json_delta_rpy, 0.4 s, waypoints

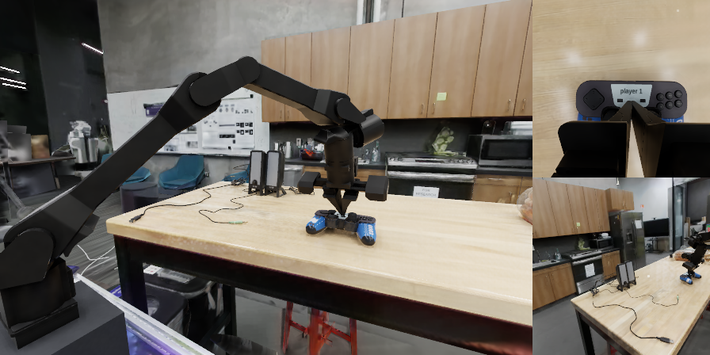R 492 -241 55, 38 2 -93, 8 -100 1, 0. Camera -75 -408 242, 82 55 -18, 56 -83 -1

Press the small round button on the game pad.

{"arm": {"position": {"x": -1.5, "y": 0.9, "z": 15.9}, "rotation": {"roll": 0.3, "pitch": 0.4, "yaw": -0.2}}}
